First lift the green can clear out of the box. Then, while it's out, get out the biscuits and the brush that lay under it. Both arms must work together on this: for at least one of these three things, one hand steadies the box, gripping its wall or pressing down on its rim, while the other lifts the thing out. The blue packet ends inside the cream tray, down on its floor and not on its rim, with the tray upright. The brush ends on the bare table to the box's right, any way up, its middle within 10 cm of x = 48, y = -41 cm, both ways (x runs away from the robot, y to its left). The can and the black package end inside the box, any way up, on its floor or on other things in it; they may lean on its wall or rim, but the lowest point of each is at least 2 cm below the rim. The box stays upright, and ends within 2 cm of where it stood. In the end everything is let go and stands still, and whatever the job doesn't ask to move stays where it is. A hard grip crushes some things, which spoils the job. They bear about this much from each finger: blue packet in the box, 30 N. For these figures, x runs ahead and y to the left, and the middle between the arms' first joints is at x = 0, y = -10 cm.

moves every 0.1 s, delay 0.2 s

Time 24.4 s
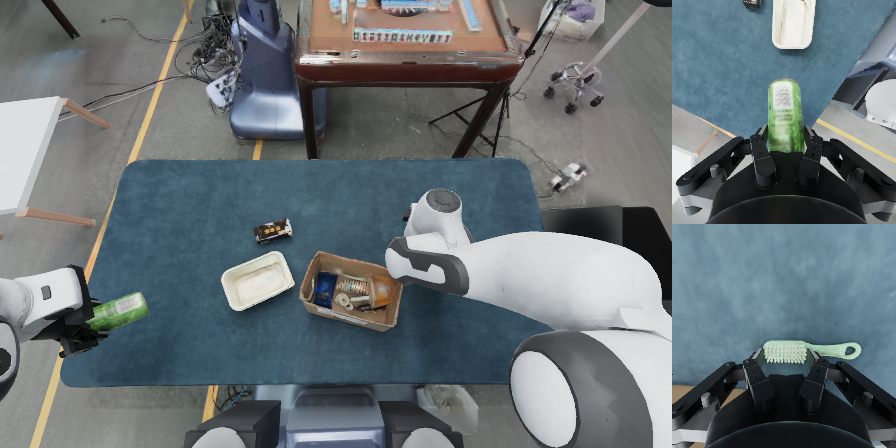C566 R553720314500600492599499485066e563572239 L379659265497600504547505412055e431559159

R498448497
R499443497
R499444497
R496446496
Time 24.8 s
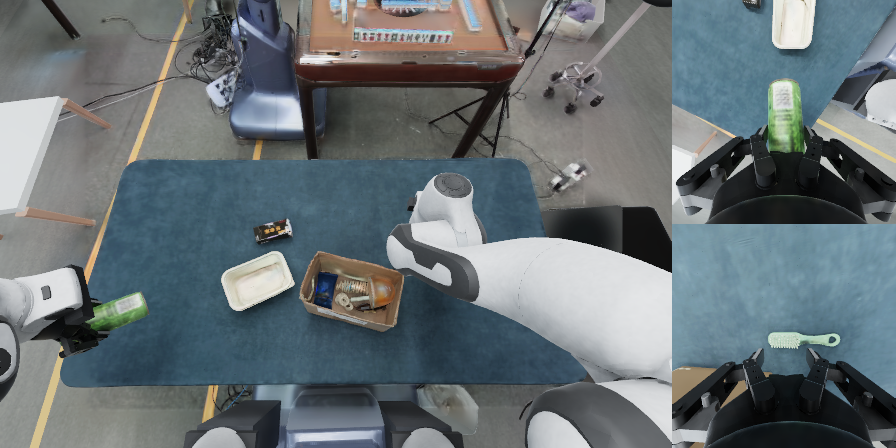C566 R553702314501600493599498484066e561565229 L379659265497600504547505412055e431559159

R492447494
R477456486500500505500
R465465478501500509500
R462484476501500509494
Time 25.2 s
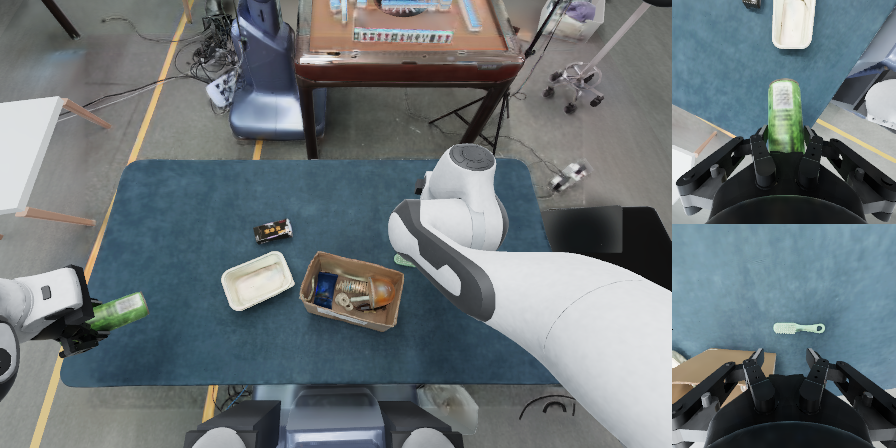C566 R549677312499600493599500484066e554557213 L379659265497600504547505412055e431559159

R467495478501500507494
R469502481501500507500
R481501489501500505500
R481499487501500505500
